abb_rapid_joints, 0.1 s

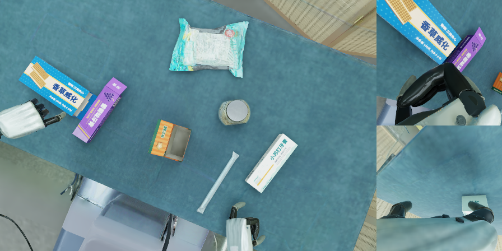R joints 3 -77 0 -94 -100 65 -79, 264 -348 65, 37 -48 -79, 61 77 -18, 97, tips -12 74 130, -25 161 133, -25 77 86, -40 78 73, -56 70 69. L joints -22 -71 6 -61 116 87 2, 323 318 134, 23 -26 -94, 48 -81 34, 83, tips 11 75 130, 26 146 142, 32 71 99, 44 75 81, 57 70 67. Camera 407 -81 1086, 5 2 -100, 39 -92 0
T_ROB_R: MoveAbsJ [2.7,-77.2,0.0,-93.6,-100.2,64.6,-78.6], vmax, fine, tool0;
T_ROB_R: g_MoveTo 97.1;
T_ROB_R: Set_thumb [-11.8,74.5,130.4];
T_ROB_R: Set_index [-24.9,160.7,132.8];
T_ROB_R: Set_middle [-25.4,77.0,86.0];
T_ROB_R: Set_ring [-40.4,78.0,73.5];
T_ROB_R: Set_little [-56.4,69.8,68.8];
T_ROB_L: MoveAbsJ [-21.7,-71.4,6.5,-61.1,116.3,87.0,1.7], vmax, fine, tool0;
T_ROB_L: g_MoveTo 82.6;
T_ROB_L: Set_thumb [10.6,75.0,130.0];
T_ROB_L: Set_index [25.7,145.7,142.2];
T_ROB_L: Set_middle [32.0,70.6,98.5];
T_ROB_L: Set_ring [43.9,74.7,80.8];
T_ROB_L: Set_little [57.3,70.3,67.1];

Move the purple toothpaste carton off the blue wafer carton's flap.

T_ROB_R: g_MoveTo 102.4;
T_ROB_R: Set_index [-24.9,160.6,132.9];
T_ROB_L: MoveAbsJ [-26.2,-73.2,8.4,-56.2,121.3,87.2,1.8], vmax, fine, tool0;
T_ROB_L: g_MoveTo 80.8;
